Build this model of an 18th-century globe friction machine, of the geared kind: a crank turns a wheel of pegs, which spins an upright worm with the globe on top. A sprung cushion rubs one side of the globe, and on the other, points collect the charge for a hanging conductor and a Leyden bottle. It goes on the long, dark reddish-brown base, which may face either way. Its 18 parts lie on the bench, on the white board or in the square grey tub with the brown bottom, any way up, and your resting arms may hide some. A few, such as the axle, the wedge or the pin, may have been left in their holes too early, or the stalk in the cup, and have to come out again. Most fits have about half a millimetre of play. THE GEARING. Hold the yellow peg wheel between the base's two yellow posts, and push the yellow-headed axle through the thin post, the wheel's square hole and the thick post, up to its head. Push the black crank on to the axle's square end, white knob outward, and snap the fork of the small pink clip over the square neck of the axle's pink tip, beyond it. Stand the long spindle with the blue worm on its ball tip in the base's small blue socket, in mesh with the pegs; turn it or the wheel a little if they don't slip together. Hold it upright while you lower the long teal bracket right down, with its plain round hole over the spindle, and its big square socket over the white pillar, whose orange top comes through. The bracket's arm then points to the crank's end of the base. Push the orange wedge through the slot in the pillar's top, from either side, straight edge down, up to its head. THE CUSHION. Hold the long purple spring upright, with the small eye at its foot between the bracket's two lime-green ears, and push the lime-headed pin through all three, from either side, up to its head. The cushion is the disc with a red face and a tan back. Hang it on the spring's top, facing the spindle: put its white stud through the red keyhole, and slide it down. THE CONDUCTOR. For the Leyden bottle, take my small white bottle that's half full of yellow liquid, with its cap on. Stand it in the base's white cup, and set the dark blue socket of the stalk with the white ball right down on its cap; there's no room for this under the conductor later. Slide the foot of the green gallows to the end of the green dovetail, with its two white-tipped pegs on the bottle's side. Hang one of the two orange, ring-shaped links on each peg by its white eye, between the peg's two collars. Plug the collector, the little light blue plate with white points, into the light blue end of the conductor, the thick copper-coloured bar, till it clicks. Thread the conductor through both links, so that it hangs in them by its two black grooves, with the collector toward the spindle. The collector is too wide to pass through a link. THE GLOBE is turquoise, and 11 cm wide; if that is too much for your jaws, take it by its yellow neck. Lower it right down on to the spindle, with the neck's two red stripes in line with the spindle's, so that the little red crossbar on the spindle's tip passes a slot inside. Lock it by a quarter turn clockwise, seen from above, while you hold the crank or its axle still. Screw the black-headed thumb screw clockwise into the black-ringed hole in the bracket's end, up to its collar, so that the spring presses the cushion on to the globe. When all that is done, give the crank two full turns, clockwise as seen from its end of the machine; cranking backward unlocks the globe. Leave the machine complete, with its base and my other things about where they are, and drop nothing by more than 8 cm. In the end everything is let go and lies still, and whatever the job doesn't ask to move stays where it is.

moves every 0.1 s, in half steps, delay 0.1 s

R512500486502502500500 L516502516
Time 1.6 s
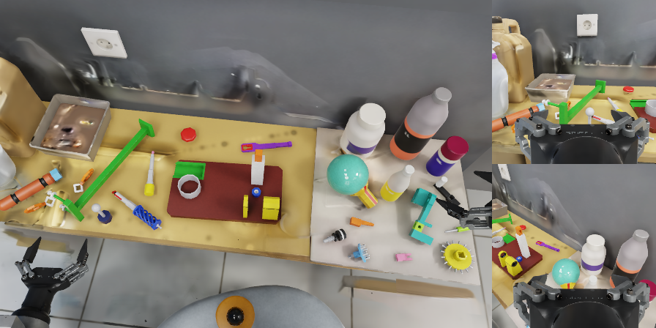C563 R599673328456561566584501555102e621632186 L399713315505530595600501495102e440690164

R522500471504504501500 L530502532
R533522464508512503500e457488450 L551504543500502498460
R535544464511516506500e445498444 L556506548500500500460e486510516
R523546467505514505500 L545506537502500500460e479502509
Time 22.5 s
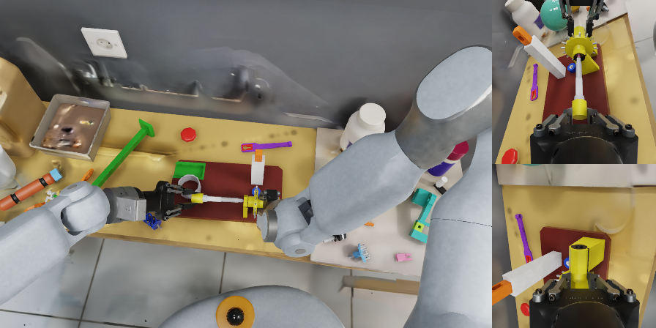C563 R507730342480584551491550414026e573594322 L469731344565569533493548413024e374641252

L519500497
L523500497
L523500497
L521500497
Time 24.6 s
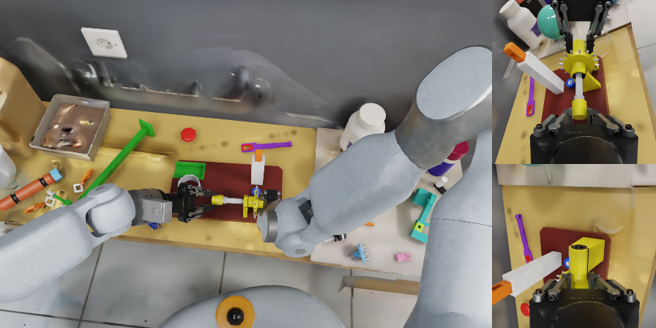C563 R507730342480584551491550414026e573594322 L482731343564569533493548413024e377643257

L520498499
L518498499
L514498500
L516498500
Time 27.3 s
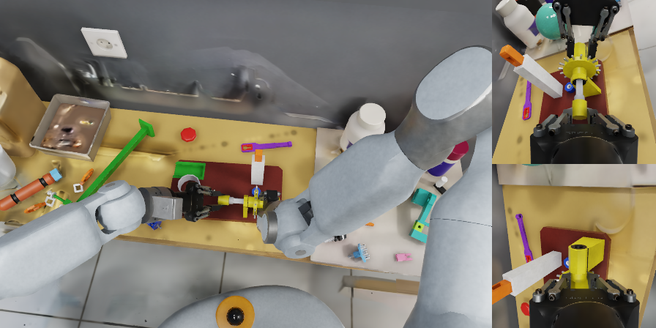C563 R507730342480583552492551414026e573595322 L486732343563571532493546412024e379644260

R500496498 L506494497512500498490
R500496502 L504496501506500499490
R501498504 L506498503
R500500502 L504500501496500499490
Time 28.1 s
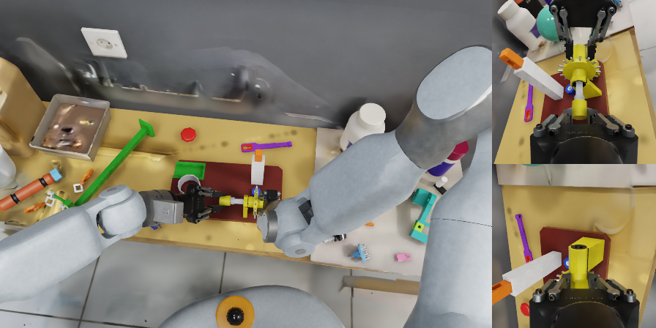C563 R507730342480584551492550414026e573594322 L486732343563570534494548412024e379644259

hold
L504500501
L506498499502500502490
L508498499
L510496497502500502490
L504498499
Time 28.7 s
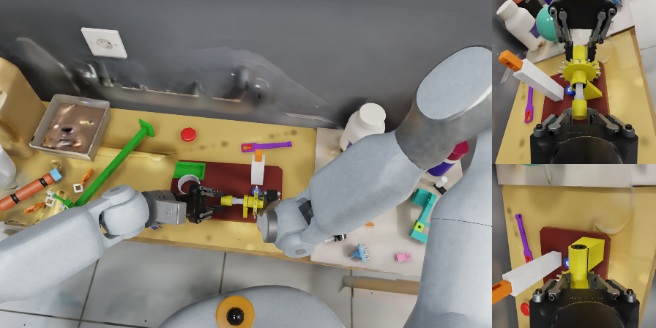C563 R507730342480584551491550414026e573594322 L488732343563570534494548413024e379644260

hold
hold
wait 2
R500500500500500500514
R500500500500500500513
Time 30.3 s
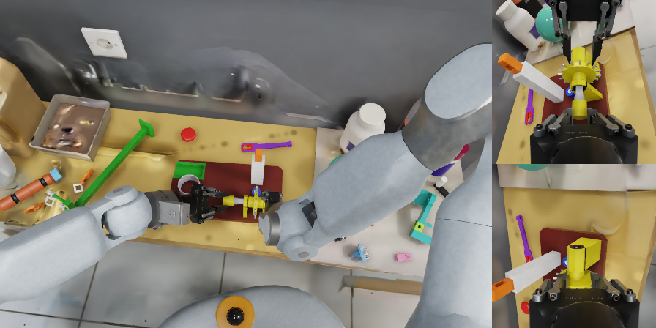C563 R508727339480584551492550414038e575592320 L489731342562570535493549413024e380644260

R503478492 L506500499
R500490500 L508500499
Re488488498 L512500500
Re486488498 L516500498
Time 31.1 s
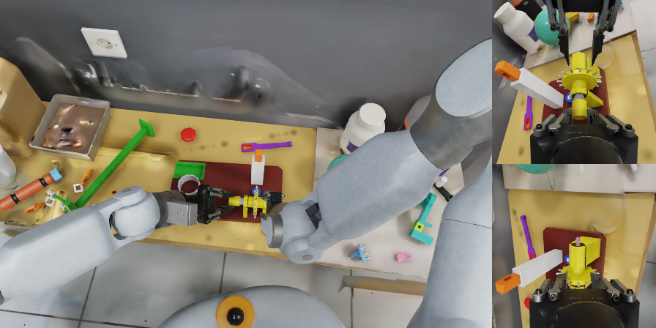C563 R509723338480584551492550414038e575588319 L493731342562571535493549413024e381645262

L512500500
L516500498
L520500499
L523500497
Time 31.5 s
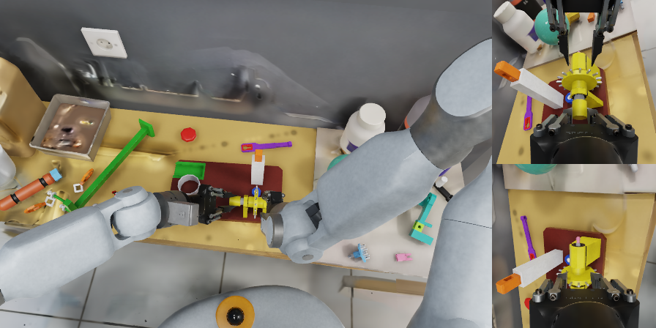C563 R509723338480584551491550414038e575587319 L493731342561571535493549413024e381645262

L527500498
L525500497
L525500497
L525500497
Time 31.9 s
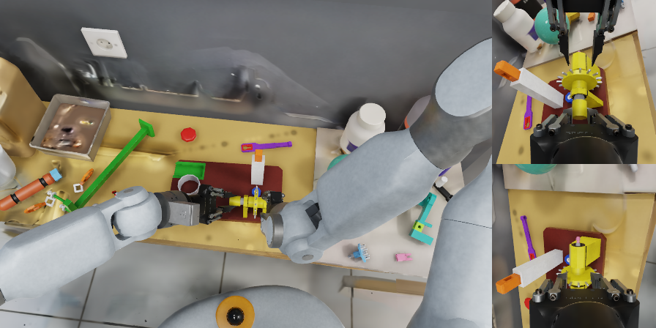C563 R509723338480584551491550414038e575587319 L493731342561571535494548413024e381645262

L525500497
L525500497
L525500497
L525500497
L525500497
L525500497
L525500497
L525500497
L525500497
L525500497
L520500499
L514500500500500498490
L508500499
L504500501
L498500500
L492500501500500500490
L494500501
L496500501
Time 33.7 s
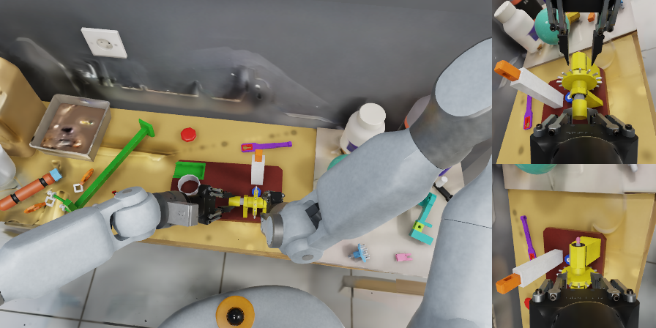C563 R509723338480584551491550414038e575587319 L492731342561571535494548413024e381645262

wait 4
L502500500
L506500501
L510500499
L514500500
L514500498
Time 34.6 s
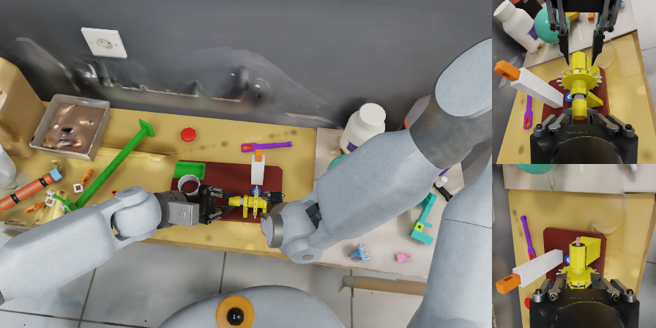C563 R509723338480584551491550414038e575587319 L493731342561571535494548413024e381645262

L516498498
L520498499
L527498498
L525498497
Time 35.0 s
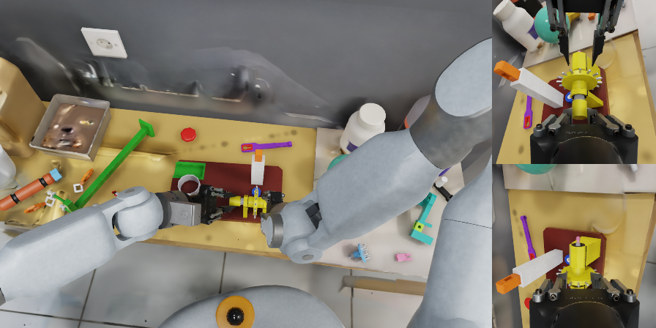C563 R509723338480584551491550414038e575587319 L493731342560572535494548413024e381645263

L525498497
L525498497
L525498497
L525498497
L525498497
L525498497
L525498497
L525498497
L525498497
L525498497
L525498497
L525498497
L518500502
L509500505500500500490
L510504503494498501490
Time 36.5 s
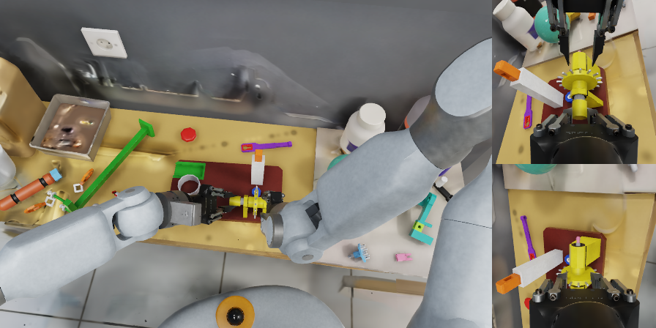C563 R509723338480584551491550414038e575587319 L493731342560572535494548412024e382645263

L512506502490500501490
L510504497
L511504495
L511502495506500499490
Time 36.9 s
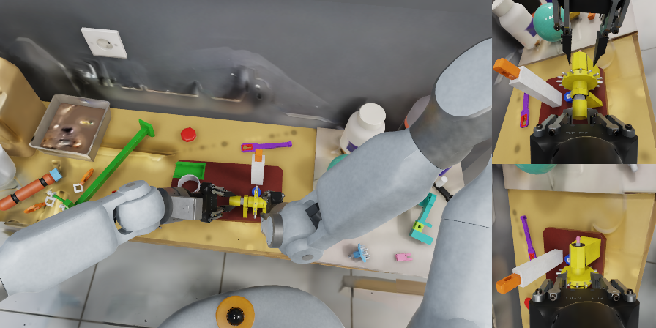C563 R509723338480584551491550414038e575587319 L493731342559574532494544410024e382645264

L511498493510500497490
L511496495512500498490
L510494497512502498490
L510496499506502497490
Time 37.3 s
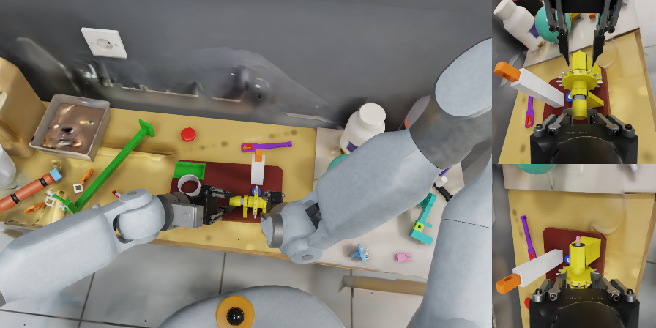C563 R509723338480584551491550414038e575587319 L493731342559572538494550414024e381645262

L510498503
L510500501494500499490
L510502499490500499490
L508502499494500499490
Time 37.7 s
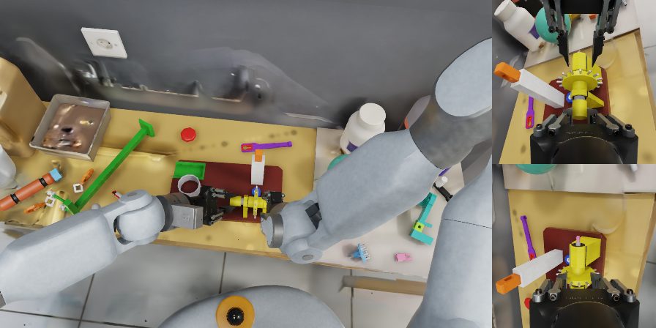C563 R509723338480584551491550414038e575587319 L493731342559572537494549413024e381646262

L506500501
L506500501
L506500501
L506502501
L506502501
L506500501
L506500501
L506500501
L506502501
L506502501
L506500501
L506500501
L510500499
L514500500
L516500500
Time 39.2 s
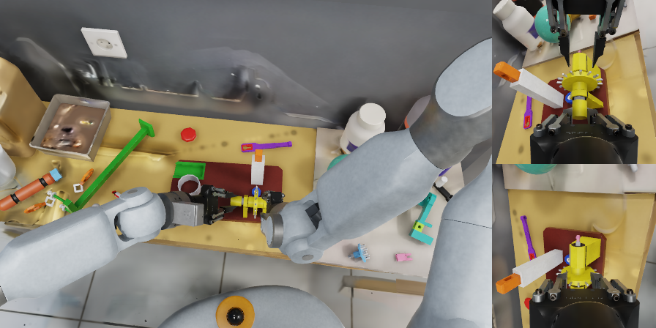C563 R509723338480584551491550414038e575587319 L494731342559572536495548412024e382645263

L516500500
L512500500
L512500500
L510500499
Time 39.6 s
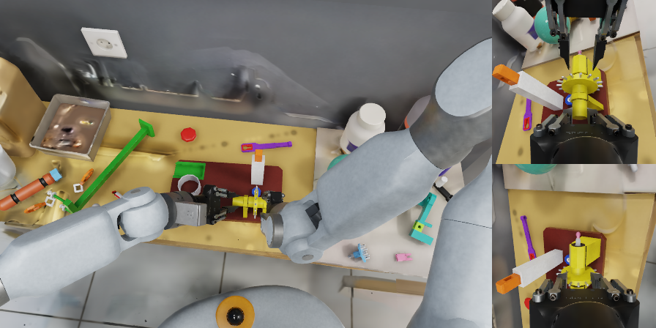C563 R509723338480584551491550414038e575587319 L495731342559573536494548412024e382646264

L510500499
L510500499
L510500499
L510500499
L510500499
L510500499
L510500499
L510500499
L510500499
L510500499
L510500499
L510500499
R502498498497508506500 L512500502516500498490
R503494494497514510500 L512500502531500496490
R507490495496520514500 L512500502535500495490
R509490493494524517500 L512500502535500495490
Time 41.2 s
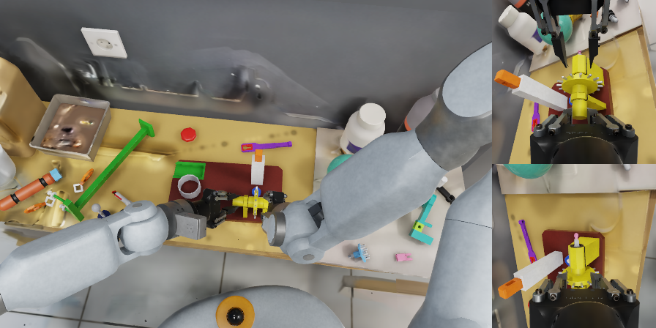C563 R510722337480584551483548414038e579588318 L495731342559566546495560420024e381648260

R519490497493528521500 L512500502535500495490
R523492497493530523500 L512502502535500495490
R533496498491532521500 L512502502535500497490
R538496499491532521500 L512502502533502496490
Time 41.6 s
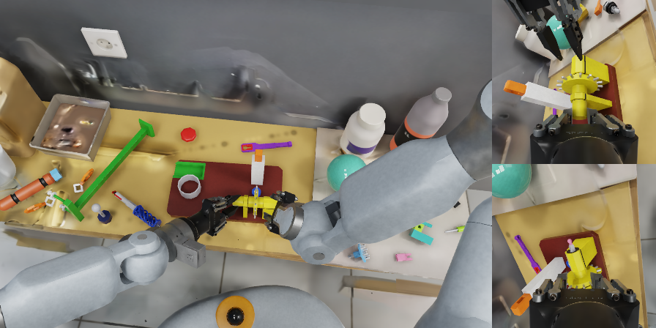C563 R513720337477583551459539418038e591591314 L495731343560550562497579439024e380652255

R542496502493532523500e589530456 L510504501519502497490e508530487
R546498500491532523500e592534448 L510504499e505520493
R551502499491534523500 L510504501
R552500503491534521500 L510504501
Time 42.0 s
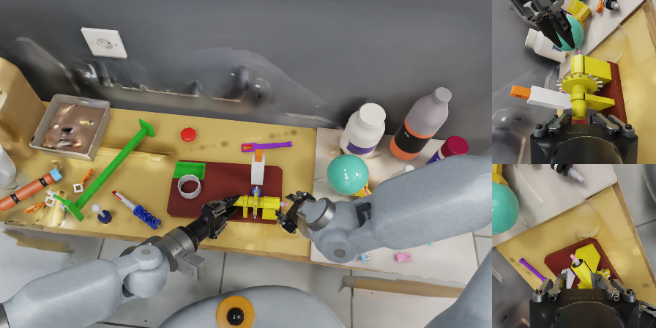C563 R522720337476582551436526428038e608597304 L495731343561542567498586449024e380656253

R556502502491532521500 L510504499
R558500506493532523500e588540407 L510504499
R562502503491532523500e588550391 L510504501
R562500503491532523500 L510504501
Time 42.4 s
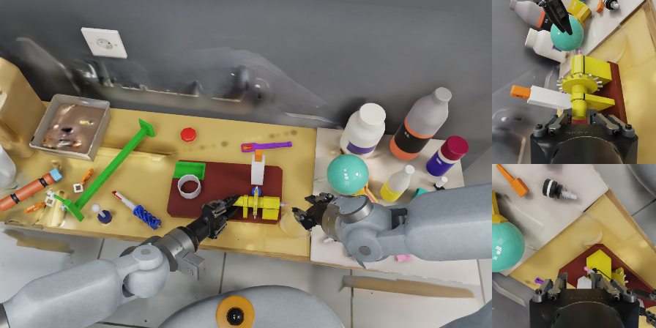C563 R533720337474582552418510443038e624604288 L495731343561542567498586449024e380656253

R566498507491534523500 L510504499
R567498509491534523500 L510504499
R569498512493534523500 L510504501
R567496511493536523500 L510504499
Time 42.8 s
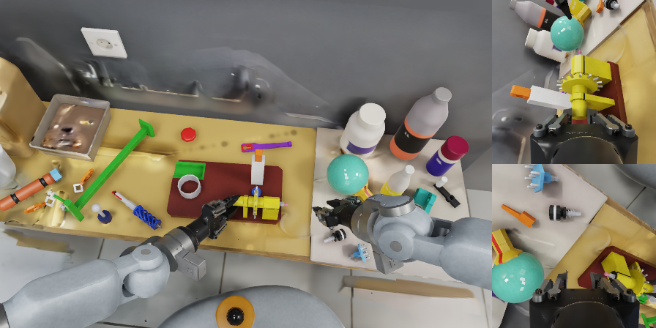C563 R546721336473582551408492462038e638620259 L495731343561542567498586449024e380656253

R571494514492536525500e497568374 L510504499
R575494510493534523500e493520406 L510504501
R587504502491534519500 L510504501
R583504499489534521500 L510504499
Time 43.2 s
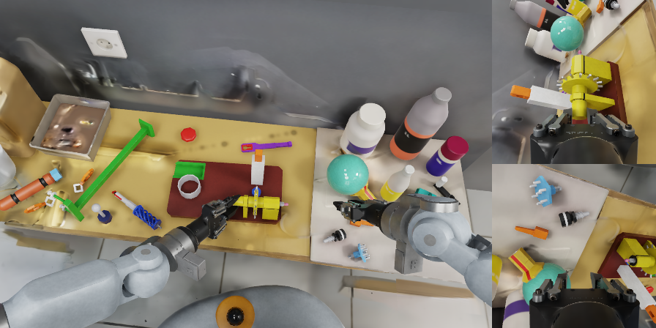C563 R559720338471580553404474486038e639636232 L495731343561542567498586449024e380656253

R581502501489534521500e492490442 L510504499
R578500503491532521500e496472457 L510504499
R581506495489530519500 L510504499
R585508496489532521500 L510504499
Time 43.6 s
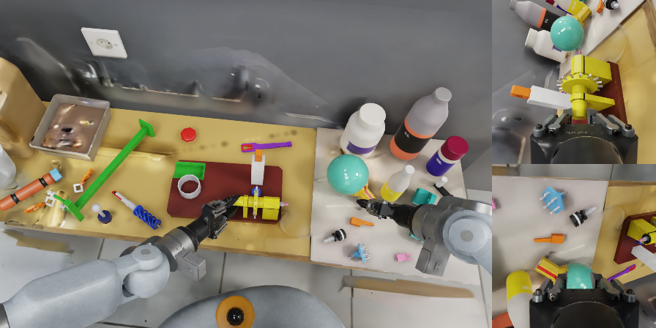C563 R573719337469579553410458510038e637636220 L495731343561542567498586449024e380656253

R581504497489532521500e496474469 L510504501
R583504497489534521500e500460482 L510504499
R584508493487532518500 L510504499
R584508493487532518500 L510504499
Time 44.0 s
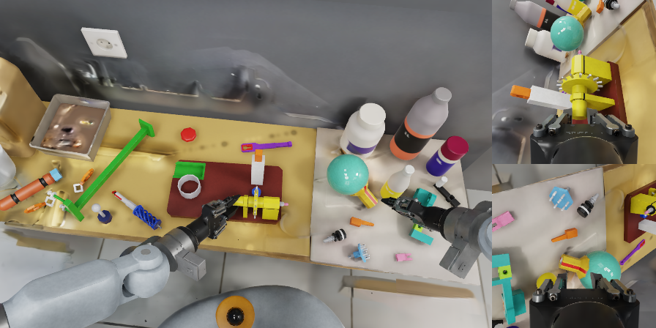C563 R587720336467578554423445533038e635633214 L495731343561542567498586449024e380656253

R579506495489530521500e499472490 L510504499
R577506495489530521500e505462497 L510504499
R580512491485530518500 L510504499
R576510492487530520500 L510504499
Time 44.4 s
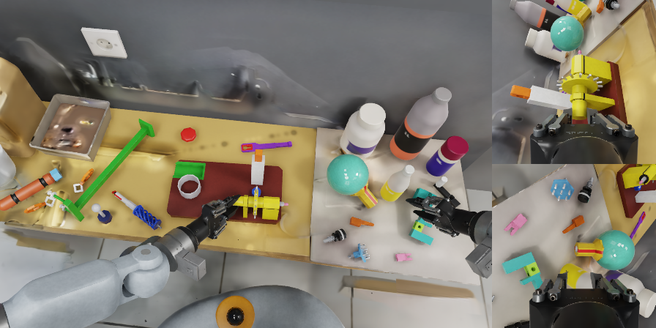C563 R601720335466577554442437552038e635629211 L495731343561542567498586449024e380656253

R575510494489532521500 L510504499
R576512492487532520500e505466509 L510504499
R570512492487530520500e510458517 L510504499
R570516492487528518500 L510504499
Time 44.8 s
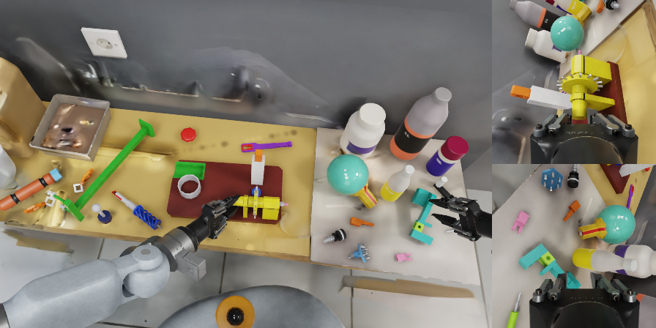C563 R613722335465575556467434568038e635626211 L495731343561542567498586449024e380656253

R566516491487530520500 L510504499
R564516491487530522500 L510504499
R560518492487528522500e509482525 L510504499
R559520494485528520500e508480529 L510504499
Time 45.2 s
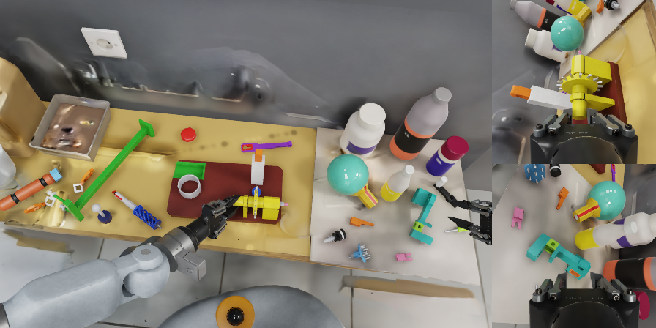C563 R625723334464574557494437578038e637623214 L495731343561542567498586449024e380656253

R553522493485528520500 L510504499
R551520493487528522500 L510504499
R547522492487528522500 L510504499
R545522496487528522500 L510504499
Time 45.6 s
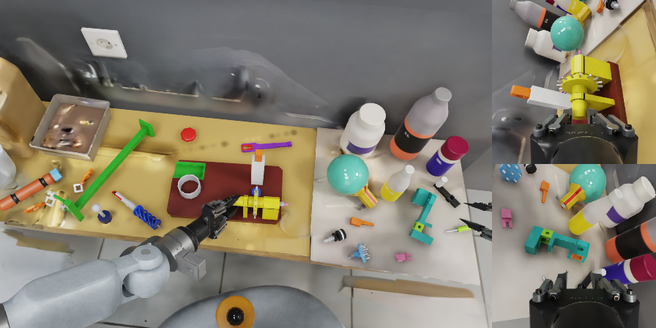C563 R634726334462572558521446581038e638621220 L495731343561542567498586449024e380656253

R540524500485528522500 L510504499
R540524502485528522500 L510504499
R534522501487526522500 L510504499
R532522500487526522500 L510504499
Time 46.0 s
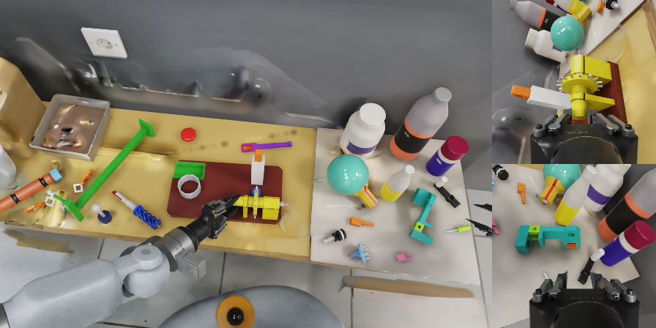C563 R640730334461571559547460579038e639621225 L495731343561542567498586449024e380656253

R526522502487528524500 L510504499
R524522503489526525500 L510504499
R516516500492514513500 L510504499
R514516500492514511500 L510504499
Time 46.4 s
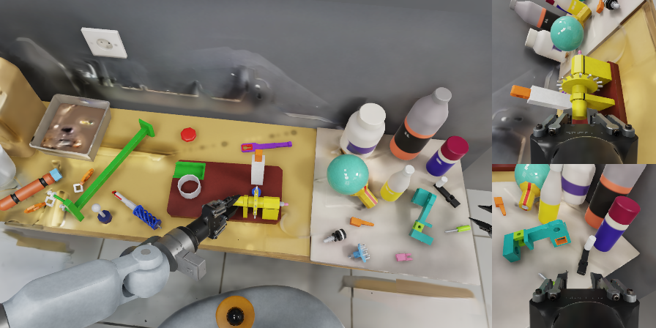C563 R644734335459569560566476571038e640623231 L495731343561542567498586449024e380656253

R509512505492520517500 L510504499
R508514501492516513500 L510504499
R506510503492512511500 L510504499
R503510505492514513500 L510504499
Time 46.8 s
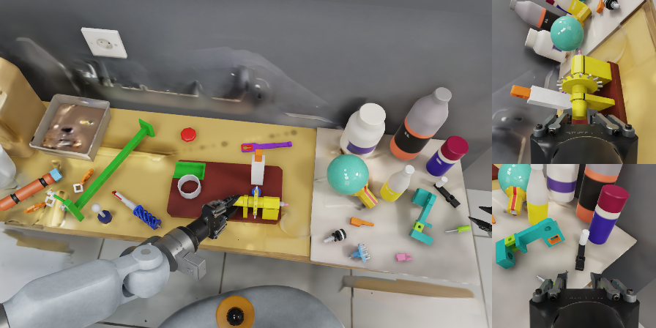C563 R645736336459568561576488564038e640624233 L495731343561542567498586449024e380656253

R503508506494514513500 L510504499
R502508500497508510500 L510504499
R502508500495508507500 L510504499
R501506504494512511500 L510504499
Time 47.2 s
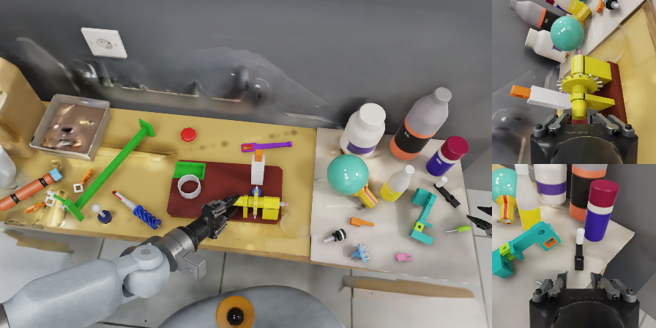C563 R645737337459567562582497557038e640624235 L495731343561542567498586449024e380656253

R499504504497508508500 L510504499
R502504498 L510504499
L510504499
L510504499
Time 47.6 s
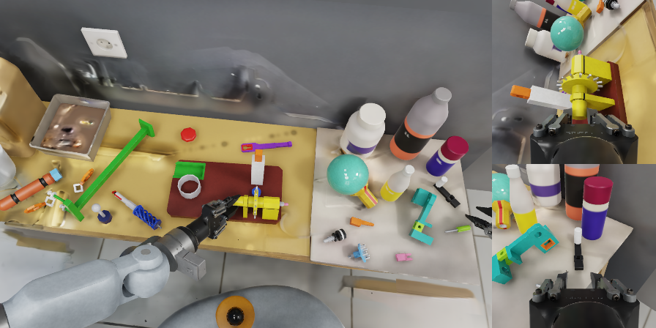C563 R645738338459566563584501554038e640625237 L495731343561542567498586449024e380656253

L510504499
L510504499
L510504499
L510504499
L510504499
L510504499
L510504499
L510504499
L510504499
L510504499
R494508511 L510504499
R489518523500498502500 L510504499
R482520530 L510504499
R487522524500494500500 L510504499
R492514515 L510504499
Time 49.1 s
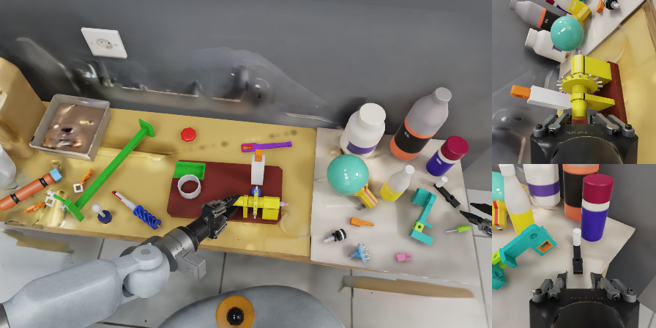C563 R643741342458565563584502554038e640625243 L495731343561542567498586449024e380656253

R495514509 L510504499
R492512513 L510504499
R490512513 L510504499
R495506507 L510504499
